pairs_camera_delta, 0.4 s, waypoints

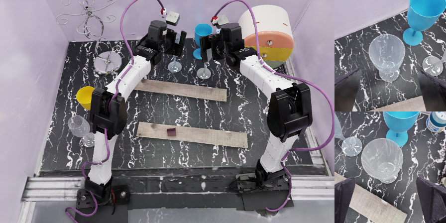R 187 -253 1005, -26 -45 85, 94 -30 13, 91. L 21 -290 1019, 39 -54 75, 91 36 -22, 87. Camera 962, -3 -47 -88

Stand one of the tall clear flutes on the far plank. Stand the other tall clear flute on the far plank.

R: position x=-13 y=-10 z=+44 rotation rx=+2.0 ry=-0.6 rz=+0.0 grip=+1 | L: position x=+12 y=-7 z=+56 rotation rx=+0.0 ry=+0.2 rz=-0.7 grip=+1
